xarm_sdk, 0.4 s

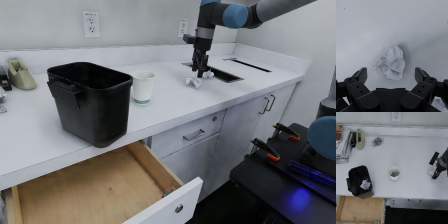R 561 72 70, 0 1 -100, 84 -55 0, 85. Camera 30 754 329, 62 -61 -49, -66 -75 11
arm.set_servo_cartesian([561.1, 72.0, 70.0, -180.0, -0.4, 56.9])
arm.set_gripper_position(848)

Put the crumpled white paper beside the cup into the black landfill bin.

arm.set_servo_cartesian([559.8, 71.0, 42.9, -179.7, 0.0, 61.2])
arm.set_gripper_position(849)
